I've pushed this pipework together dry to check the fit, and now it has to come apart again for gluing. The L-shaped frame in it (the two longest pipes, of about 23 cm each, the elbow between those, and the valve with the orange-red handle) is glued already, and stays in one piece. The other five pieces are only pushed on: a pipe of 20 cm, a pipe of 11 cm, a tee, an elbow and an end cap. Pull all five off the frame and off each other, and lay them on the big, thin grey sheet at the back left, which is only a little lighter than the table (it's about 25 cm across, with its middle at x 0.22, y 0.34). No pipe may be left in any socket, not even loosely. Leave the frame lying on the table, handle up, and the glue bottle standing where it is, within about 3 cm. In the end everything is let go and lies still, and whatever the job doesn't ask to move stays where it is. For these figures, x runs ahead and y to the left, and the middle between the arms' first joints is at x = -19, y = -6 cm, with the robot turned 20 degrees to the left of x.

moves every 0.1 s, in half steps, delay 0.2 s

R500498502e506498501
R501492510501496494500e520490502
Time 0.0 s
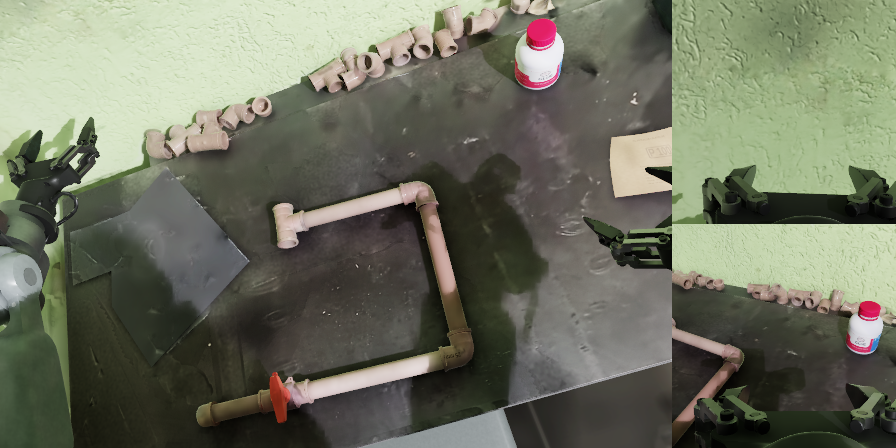C563 R541651318454561565582501557089e536630190 L356645367491525596600498509090e380648212

R502486520503490486500e544476504
R499478530506486481500e566462507
R490476537507480475500e583448511
R477472544505476470500e598434522
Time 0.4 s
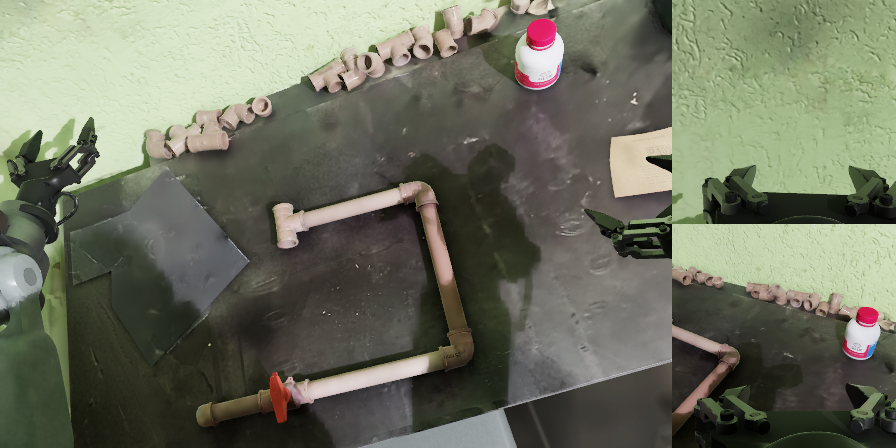C563 R541647323456563565578491561089e545624192 L356645367491525596600498509090e380648212

R461472548505470470500e609418533
R441478548507464471500e612404546
R419490542505462472500e611392560
R396502532503458474500e605384577
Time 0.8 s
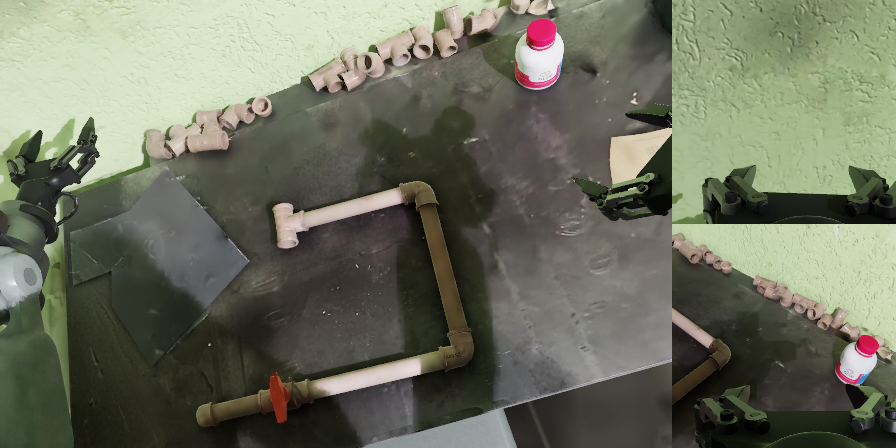C563 R532642333457567560562474574089e564609200 L356645367491525596600498509090e380648212

R376516517500454478500e595378596
R359534500498454482500e579378613
R350550477493454485500e561380627
R344564450489454489500e542386641
